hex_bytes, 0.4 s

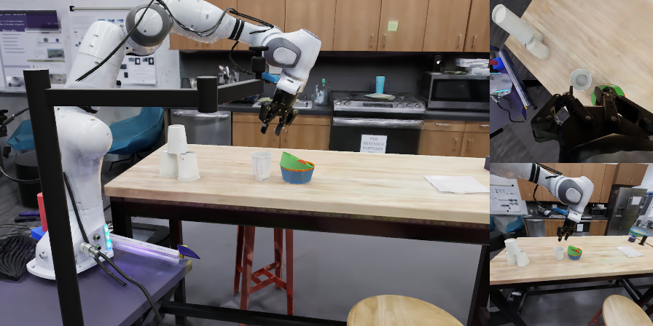R 87 304 1350, -34 92 18, 84 21 51, 55. Camera 481, 0 29 96, 100 0 0

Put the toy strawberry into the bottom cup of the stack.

5F2B327C17B46209EC5B6
